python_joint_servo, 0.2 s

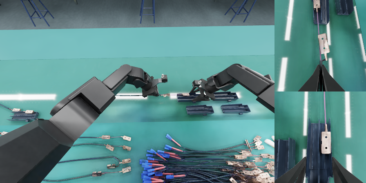R joints -39 38 54 -55 8 68 -8, 528 -276 29, -2 51 -86, 100 2 -1, 45. L joints 38 -2 -45 47 17 -60 -37, 532 -77 44, -10 -60 -79, -99 2 11, 5. Torso joints 20. Base. Camera 219 26 617, 50 0 -87, 0 -100 0
right.servo_j([-0.688, 0.672, 0.939, -0.959, 0.131, 1.183, -0.141])
right.gripper.move(0.045)
left.servo_j([0.661, -0.029, -0.793, 0.820, 0.294, -1.040, -0.639])
left.gripper.move(0.005)
torso.move(0.020)
base.move(0.000, 0.000, 0.000)

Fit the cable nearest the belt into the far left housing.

right.gripper.move(0.039)
left.servo_j([0.662, -0.026, -0.805, 0.797, 0.271, -1.040, -0.605])
left.gripper.move(0.000)
